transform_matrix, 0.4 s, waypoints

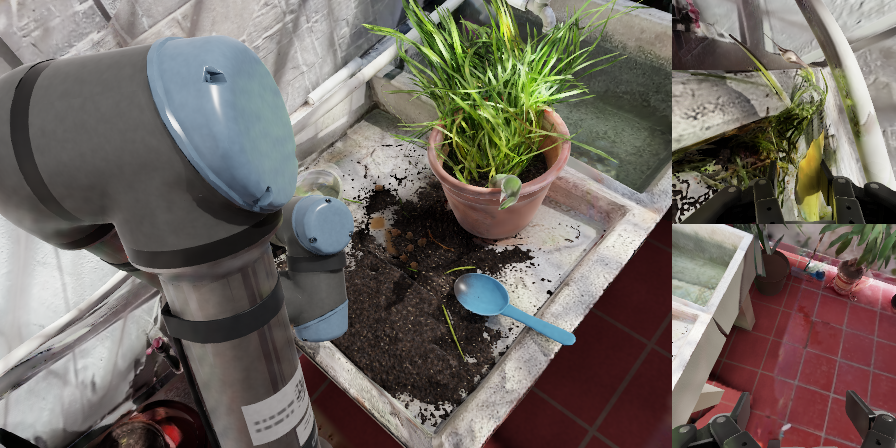R 368 -371 413, 47 -2 -88, -1 -100 2, 88. L 429 529 72, 21 80 -56, 42 44 79, 40. Camera 80 -2 753, 45 42 -79, 44 -87 -22
right matrix: 0.882 -0.006 0.472 0.368 0.005 -1.000 -0.021 -0.371 0.472 0.021 -0.881 0.413; gripper: 0.088
left matrix: -0.880 0.425 0.211 0.429 0.405 0.441 0.801 0.529 0.247 0.790 -0.561 0.072; gripper: 0.040

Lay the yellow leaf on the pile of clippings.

left matrix: -0.879 0.425 0.215 0.433 0.407 0.438 0.802 0.544 0.247 0.793 -0.558 0.061; gripper: 0.031
